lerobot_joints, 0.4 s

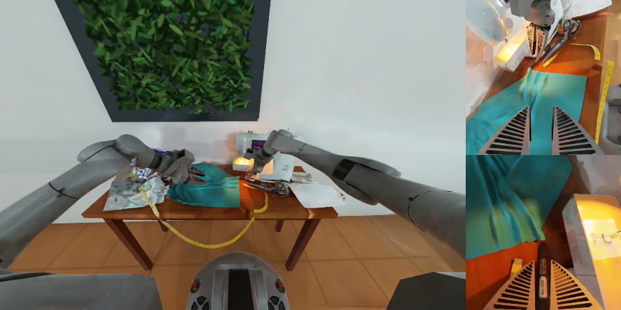R joints -11 -29 -61 -77 1 -49 56, 540 -69 54, 32 32 -89, 93 -31 22, 22. L joints 67 60 -1 -131 -10 47 -59, 376 173 169, 46 -51 -72, -88 -32 -34, 35. Base. Camera -119 27 593, 86 0 -50, 0 -100 0
{"right_j1.pos": -11.0, "right_j2.pos": -29.1, "right_j3.pos": -60.6, "right_j4.pos": -77.1, "right_j5.pos": 1.0, "right_j6.pos": -49.2, "right_j7.pos": 55.7, "right_grip.pos": 18, "left_j1.pos": 66.5, "left_j2.pos": 60.3, "left_j3.pos": -1.1, "left_j4.pos": -131.4, "left_j5.pos": -10.2, "left_j6.pos": 46.7, "left_j7.pos": -59.3, "left_grip.pos": 29, "forward.pos": 0.0, "left.pos": 0.0, "turn_left.pos": 0.0}

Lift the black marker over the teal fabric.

{"right_j1.pos": -11.1, "right_j2.pos": -28.1, "right_j3.pos": -60.8, "right_j4.pos": -74.0, "right_j5.pos": 0.8, "right_j6.pos": -47.0, "right_j7.pos": 55.1, "right_grip.pos": 19, "left_j1.pos": 66.5, "left_j2.pos": 60.3, "left_j3.pos": -1.1, "left_j4.pos": -131.4, "left_j5.pos": -10.2, "left_j6.pos": 46.7, "left_j7.pos": -59.3, "left_grip.pos": 30, "forward.pos": -0.1, "left.pos": 0.0, "turn_left.pos": 0.0}
